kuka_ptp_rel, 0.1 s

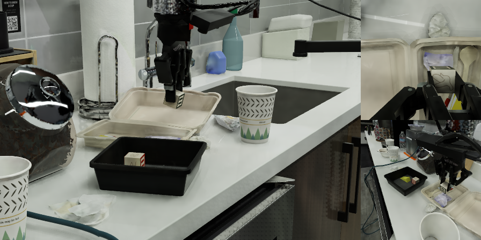R joints -42 46 -15 -64 11 113 -44, 602 482 109, 4 1 -100, -98 21 -3, 30. Camera -592 232 366, 95 19 -25, 19 -98 0

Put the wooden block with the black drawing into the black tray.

PTP_REL {A1 -0.08, A2 0.06, A3 0.09, A4 0.13, A5 -0.08, A6 -0.06, A7 0.02}
GRIP(0.3)
